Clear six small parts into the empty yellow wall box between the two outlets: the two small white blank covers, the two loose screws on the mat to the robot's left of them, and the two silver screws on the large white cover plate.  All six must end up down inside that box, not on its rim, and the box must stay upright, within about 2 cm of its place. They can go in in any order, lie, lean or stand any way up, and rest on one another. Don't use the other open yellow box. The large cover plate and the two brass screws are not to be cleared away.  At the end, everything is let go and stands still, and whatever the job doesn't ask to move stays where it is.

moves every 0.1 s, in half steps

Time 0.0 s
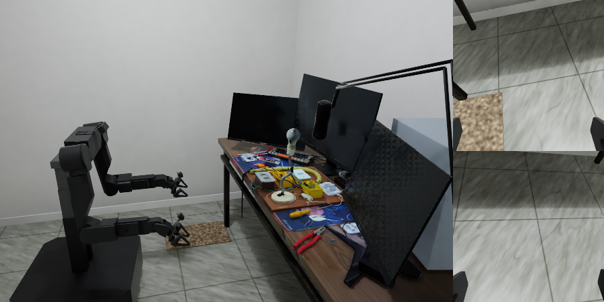C520 R453754616585552503513484402099e336731594 L436752748584551517512513402099e317731742

R484518496501500506500 L495474505499504506460
R467538491500500512500 L488450513498508514460
R453550488502502516500 L493414525501508508460
R448556485502502518500 L497400534503508505460
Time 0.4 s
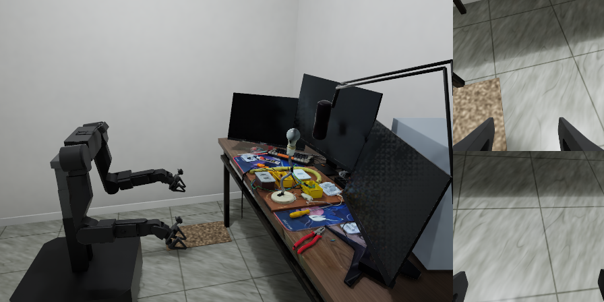C520 R447760616581558503514486402099e333731594 L432747749577562511505512401041e317730746

R454550484502502516500 L501402524501510504468
R456548484502502516500 L497408524503508506483
R454548482500502518500 L497410524503508506500
R452550479500502518500 L497408522501510506500
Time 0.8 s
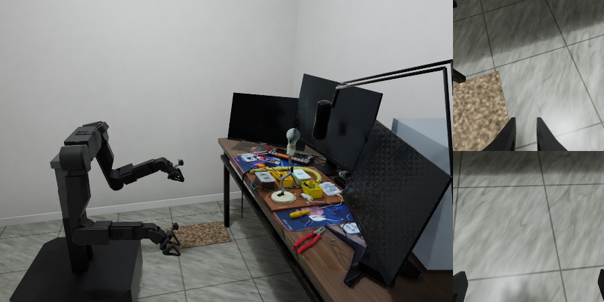C520 R439768614575567504515489402099e328732593 L430733752571570505496510401016e321726754

R454548480502502516500 L495410524503508506500
R455550476500502516500 L495412525503508506500
R453556475500502518500 L495414520501510508500
R449560477499502520500 L495414525503508508500
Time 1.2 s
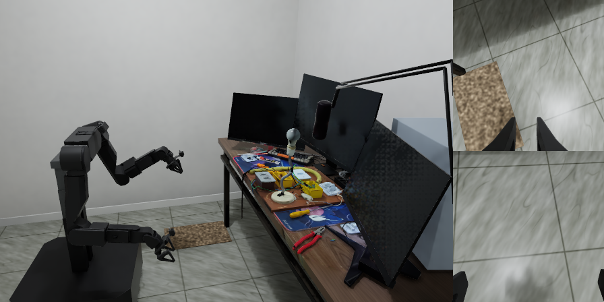C520 R432776612568573505515492402099e324731592 L427720756563578500489509401016e327720763

R449558477499504520500 L495412524503508506500e530442577
R449558477501504520500 L493416523503508508500e523420600
R449556477502502518500 L488420527509512511500
R449558477500502518500 L491420519505510511500
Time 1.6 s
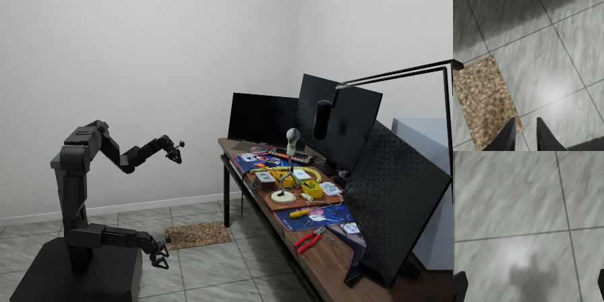C520 R424785610560580505515495401099e320731591 L425705759556583494483504402016e331704781

R447558475499502520500 L487426518506510513500e508352616
R447558477499502520500 L485426522510512514500e505350596
R449556473499502520500 L485428524508510513500
R447558475499504520500 L488430516504510513500
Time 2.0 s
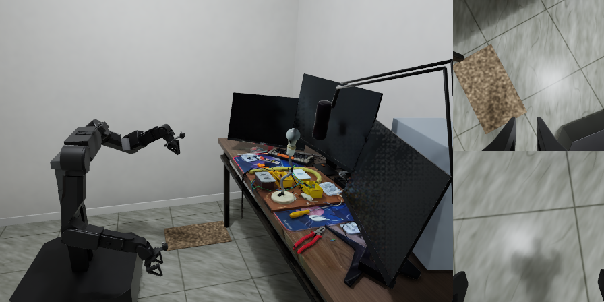C520 R416794608551586506515497401099e318731590 L422691762546588491474503403016e333678798

R463538477498504514500 L494460511503506506500e501410534
R464534483500502512500 L495464522505502507500e498424526
R466534483500502512500 L486468516502504514500
R463540479498502514500 L497456520503502508500
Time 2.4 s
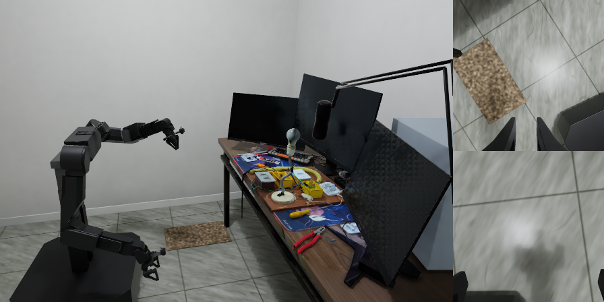C520 R411799607546589506514499401099e317730590 L420683763540591489469502405016e334664803

R470530482499502510500 L499472520
R474524482499502510500 L497484520501500506500
R476522485499502508500 L494486513499502508500e495456507
R474524484499502508500 L497476520e495452509
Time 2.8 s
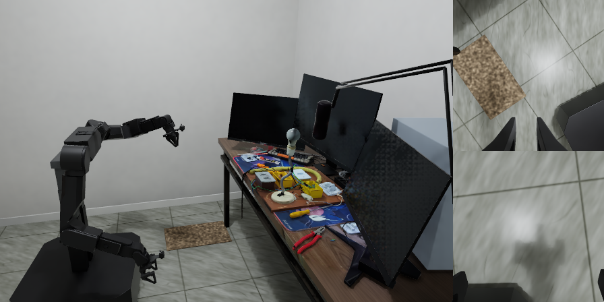C520 R409802606543590505514499401099e316730590 L420679764537592488466502406016e334656804

R474524484499502508500 L497480522501496504500
R476522485501500508500 L498488516499498506500
R478520485501500508500 L500488512499500506500
R479518479497502508500 L498484512e497462504
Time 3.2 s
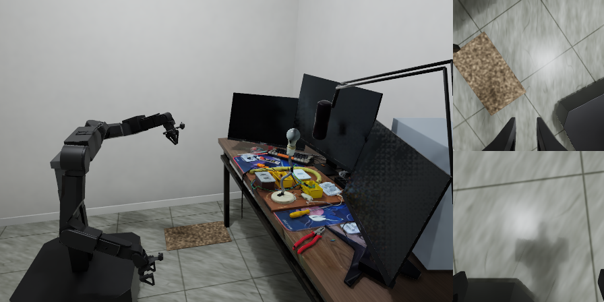C520 R407804606540591507515501401099e316730589 L419676765534593488465501406016e334651805

R480518483497502508500 L498484518502498502500
R482514485499502506500 L498492518
R484512488 L501500510
R487510488 L499500508
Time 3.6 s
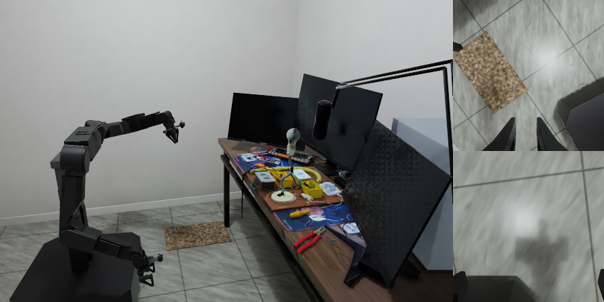C520 R406805605539592506514501401099e316730589 L419675766534594489465501406016e333648805

R487510488 L499500508
R487510488 L499500508
R487510488 L499500508
R489508488 L499498508
R493504493 L499498504
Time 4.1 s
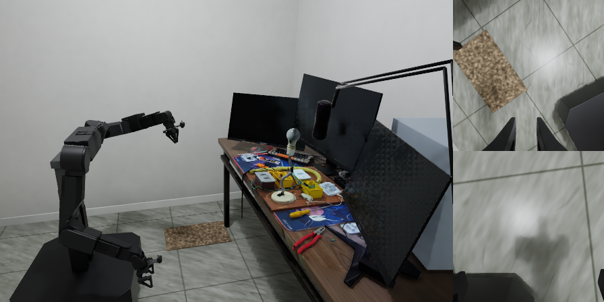C520 R404806604538592506514501401099e316730589 L419675767533594489466501406016e333648805

hold
hold
B505499500
B510497500
B515496500
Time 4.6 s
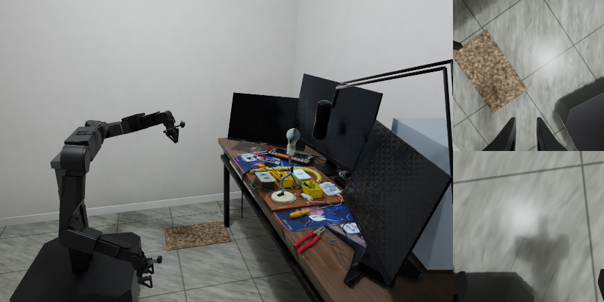C520 R405806604538592506514501401099e316730589 L419675767533594489466501406016e334648805

B518495501
B519494501
B519493501
B519493501
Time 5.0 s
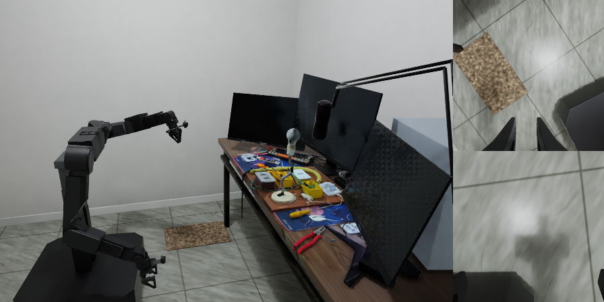C520 R409806603538592506514501401099e321730588 L424675766533594489466501406016e338648805

B519493501
B520493501
B520494502
B520494502
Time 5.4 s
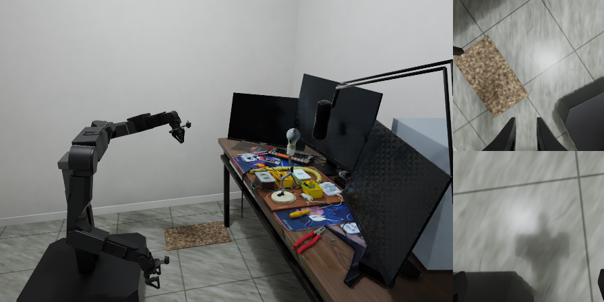C520 R414806603538592506514501401099e326730587 L429675766533594489466501406016e343648804

B520494502
B519493502
B519493502
B519493502
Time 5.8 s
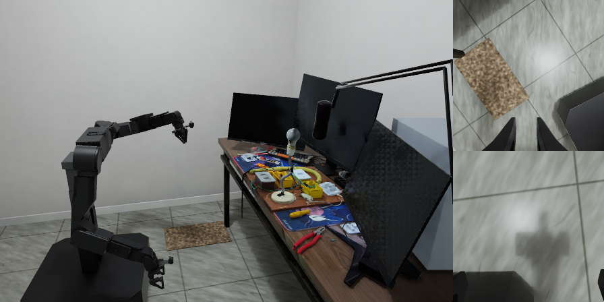C520 R420806602538592506514501401099e331730587 L434675765533594489466501406016e348648803

B519493502
B520493502
B520494502
B520494502
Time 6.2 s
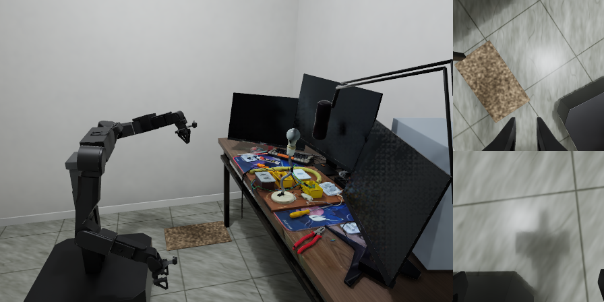C520 R425806602538592506514501401099e336730586 L438675765533594489466501406016e352648803

B520494502
B519493502
B519493502
B519493502
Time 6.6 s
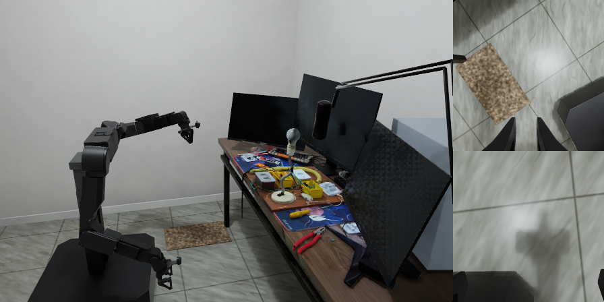C520 R430806601538592506514501401099e341730585 L443675764533594489467501406016e357648802

B519493502
B519494502
B519494502
B520494502
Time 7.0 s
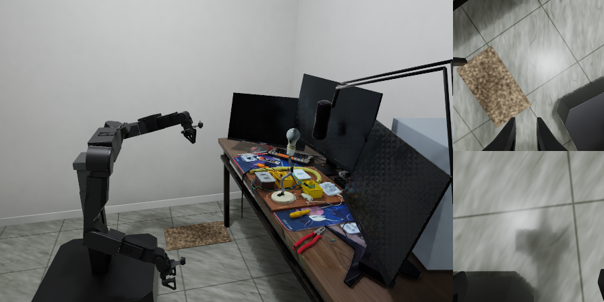C520 R435806601538592506515501401099e346730585 L448675764533594489467501406016e361648801

B520493502
B520493502
B520493502
B519493502
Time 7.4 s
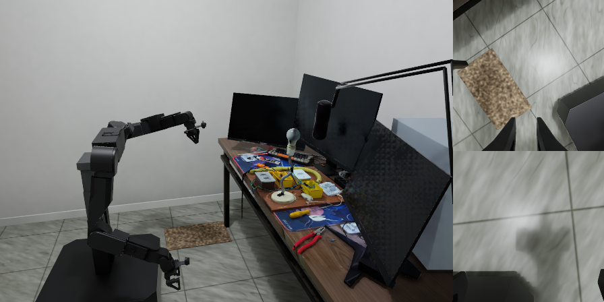C520 R440806601538592506515501401099e352730584 L453675764533594489467501406016e366648801

B519493501
B519493502
B519494502
B519494502
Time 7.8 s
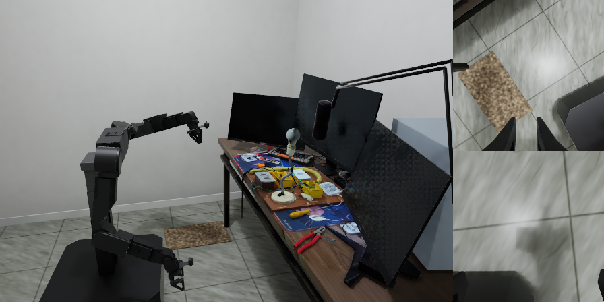C520 R445806600537592506515501401099e357730583 L457675763533594489467501406016e371648800

B520494502
B520493502
B520493502
B520493502
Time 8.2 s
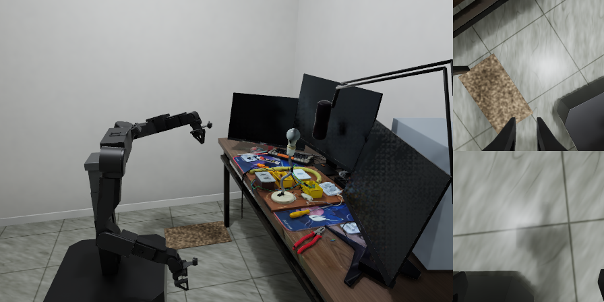C520 R450806600537592506515501401099e362730583 L462675763533594489467501405016e375648800

B519493502
B519494502
B519494502
B519494502
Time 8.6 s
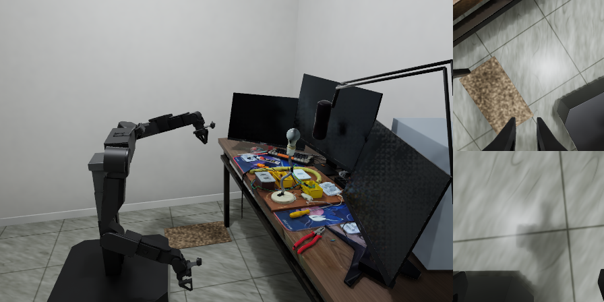C520 R455806599537592506515501401099e367730582 L467675763533594490468501405016e380648799

B519493502
B519493502
B520493501
B520493501
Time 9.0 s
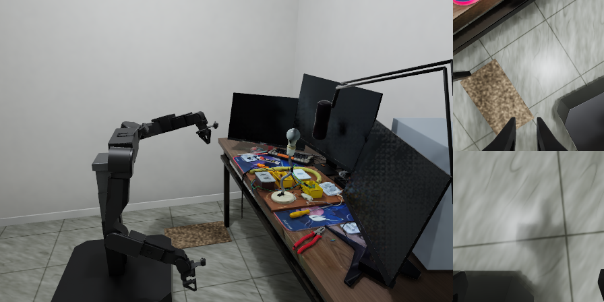C520 R460806599537592507516501401099e372730582 L471675762533594490468501405016e385648799

B520493502
B520493502
B519494502
B519494502
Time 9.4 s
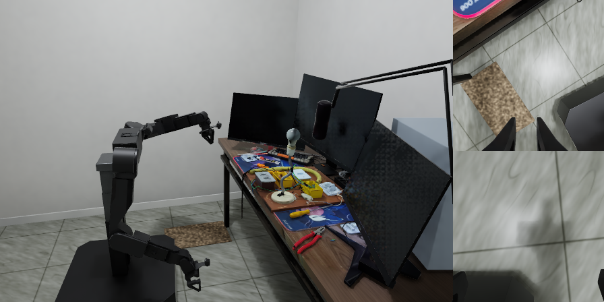C520 R465806598537592507516501401099e377730581 L476675762533594490468501405016e390648798

B519494502
B519493502
B519493502
B519493502
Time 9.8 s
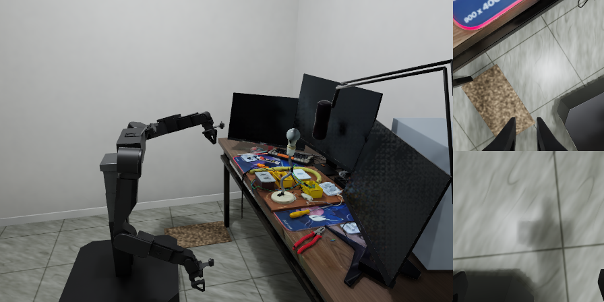C520 R470806598537592507516501401099e382730581 L481675761533594490468501405016e394648798

B520493502
B520494502
B520494502
B520494502
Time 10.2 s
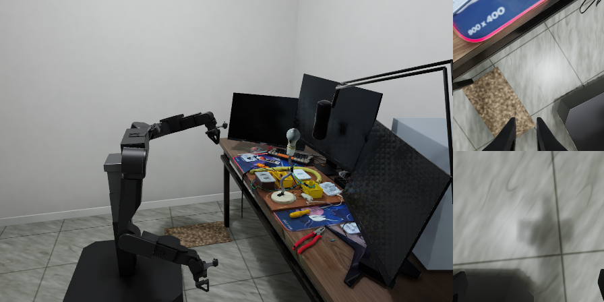C520 R475806598537592507516501401099e387730580 L486675761533594490468501405016e399648797

B519493502
B519493502
B519493502
B519493502
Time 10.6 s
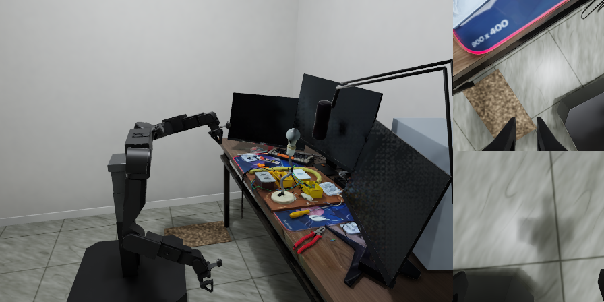C520 R480806597537592507516501401099e392730580 L490675761533594490469501405016e403648797

B519493502
B519494502
B520494502
B520494501
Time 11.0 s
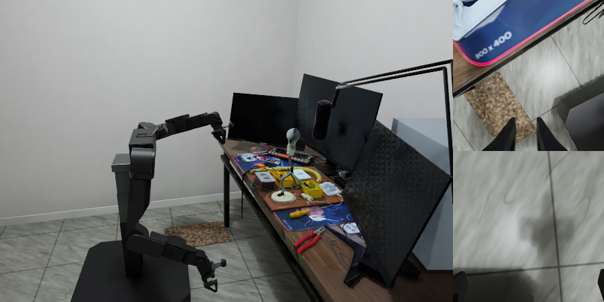C520 R485806597537592507517501401099e397730579 L495675760533594490469501405016e408648796

B520493502
B520493502
B519493502
B519493502
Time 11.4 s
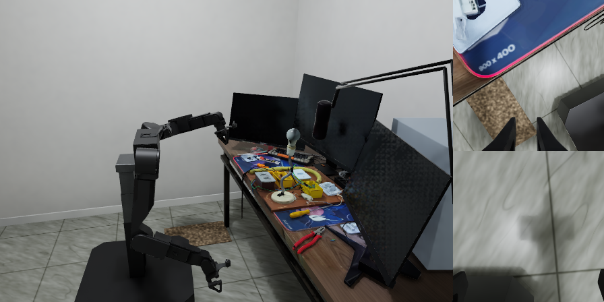C520 R491806597537592507517501401099e403730579 L500675760533594490469501405016e413648796

B519493502
B519493502
B519494501
B519494502
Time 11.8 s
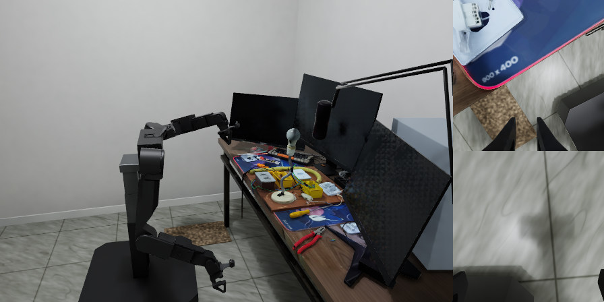C520 R496806596537592507517501401099e408730578 L505675760534594490469501405016e417648795

B520494502
B520493502
B520493502
B520493502
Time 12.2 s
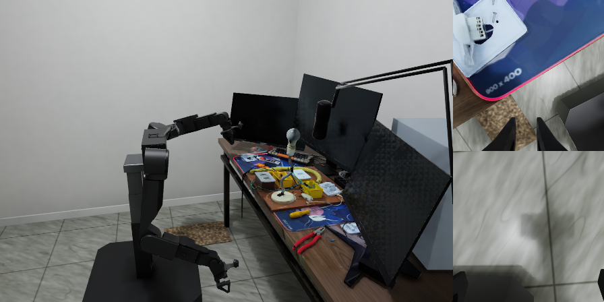C520 R501806596537592507517501402099e413730578 L509675760534594490469501405016e422648795

B519493502
B519493502
B519494502
B519494502
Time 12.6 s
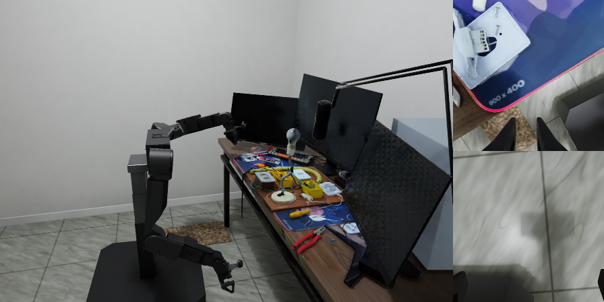C520 R506806596537592507518501402099e418730577 L514675759534594490470501405016e427648794

B519494502
B519493502
B519493502
B520493501
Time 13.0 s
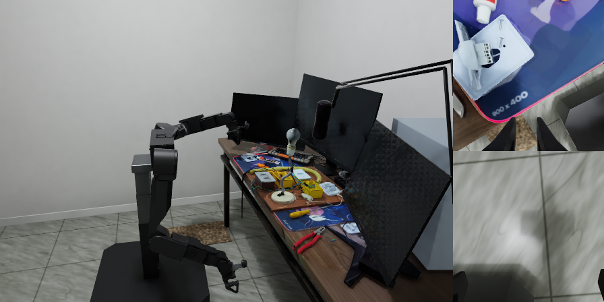C520 R511806596537592507518501402099e423730577 L519675759534594490470501405016e431648794

B520493501
B520493502
B520494502
B519494502
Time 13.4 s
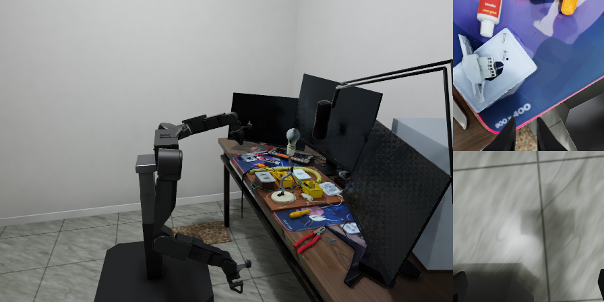C520 R516806595537592507518501402099e428730576 L524675759534594490470501405016e436648793

B519494502
B519493502
B519493502
B519493502
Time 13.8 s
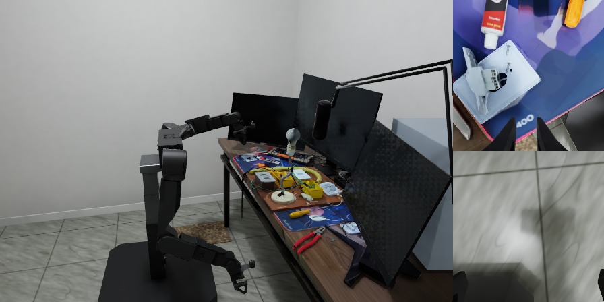C520 R521806595537592507518501402099e433730576 L528675759534594490470501405016e441648793

B520493502
B520493502
B520494502
B519494502
